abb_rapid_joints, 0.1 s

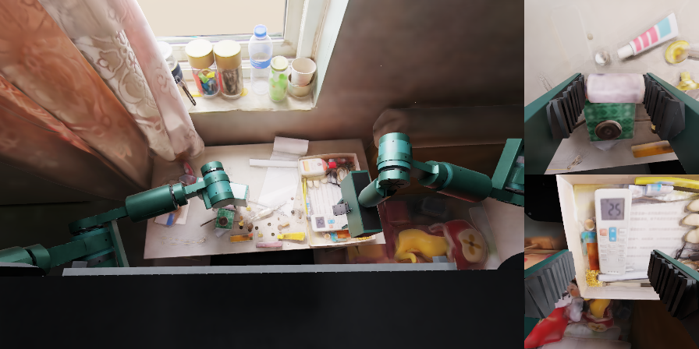R joints -73 66 34 -116 28 103 -15, 214 -244 128, -1 0 -100, 100 6 -1, 65. L joints 64 102 -34 -61 -16 85 -59, 283 113 24, 0 0 -100, -18 -98 0, 49. Torso joints 14. Base. Head 0 68. Camera 60 -1 856, 37 0 -93, -1 -100 0
T_ROB_R: MoveAbsJ [-73.4,66.5,33.7,-116.0,28.2,102.9,-15.4], vmax, fine, tool0;
T_ROB_R: g_MoveTo 64.9;
T_ROB_L: MoveAbsJ [63.6,101.6,-33.6,-61.5,-16.2,85.2,-59.4], vmax, fine, tool0;
T_ROB_L: g_MoveTo 48.7;
Set_torso [13.8];
Set_base [0.0,0.0,0.0];
Set_head [0.0,68.0];

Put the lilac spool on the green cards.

T_ROB_R: g_MoveTo 63.7;
T_ROB_L: MoveAbsJ [63.6,101.5,-33.6,-62.3,-16.2,86.2,-59.4], vmax, fine, tool0;
T_ROB_L: g_MoveTo 43.5;
Set_head [0.0,67.9];
